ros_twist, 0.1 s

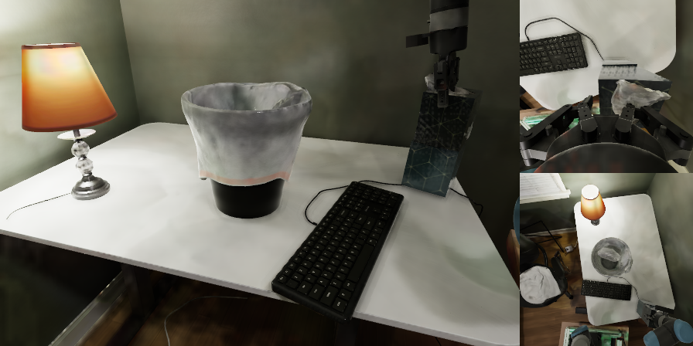R 302 -393 252, -20 4 -98, -19 -98 0, 56. Camera 317 502 433, 44 -78 -44, -87 -49 0

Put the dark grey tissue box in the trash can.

twist: {linear: {x: 0.003, y: 0.002, z: 0.053}, angular: {x: -0.03, y: -0.23, z: 0.00}}
gripper: {position: 0.056}
